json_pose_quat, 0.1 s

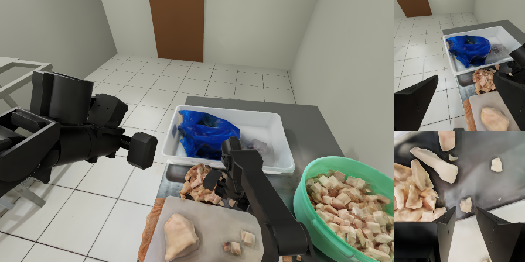R 425 -26 26, 10 -2 -99, -16 -99 0, 30. L 354 223 293, 78 -2 -63, -1 -100 1, 86. Camera 143 -25 605, 65 28 -71, 40 -92 0
{"right": {"position": [0.425, -0.026, 0.026], "rotation": [0.006, 0.995, -0.080, 0.051], "gripper": 0.030}, "left": {"position": [0.354, 0.223, 0.293], "rotation": [0.009, 0.903, -0.004, 0.429], "gripper": 0.086}}

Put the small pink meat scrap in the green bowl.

{"right": {"position": [0.426, -0.027, 0.012], "rotation": [0.007, 0.996, -0.078, 0.052], "gripper": 0.032}}
